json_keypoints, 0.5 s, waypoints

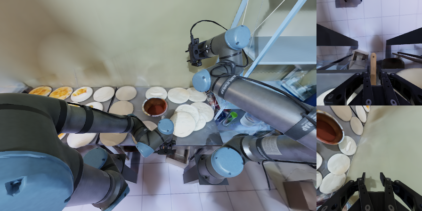R 534 -172 444, 74 34 -57, 52 24 82, 50. L 128 -31 17, -1 0 -100, 1 100 0, 27. Camera -111 1 771, 62 1 -78, 1 -100 -1
{"right": {"points": [444.7, -213.0, 512.9, 515.6, -180.2, 415.3, 552.1, -163.2, 472.6]}, "left": {"points": [129.4, -31.3, 137.1, 128.7, -8.0, 17.1, 128.1, -54.9, 17.2]}}

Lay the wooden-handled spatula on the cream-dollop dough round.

{"right": {"points": [444.7, -213.1, 512.9, 515.7, -180.2, 415.4, 551.9, -163.3, 472.3]}, "left": {"points": [241.9, -33.7, 135.2, 241.1, -8.1, 15.1, 240.4, -59.6, 15.2]}}
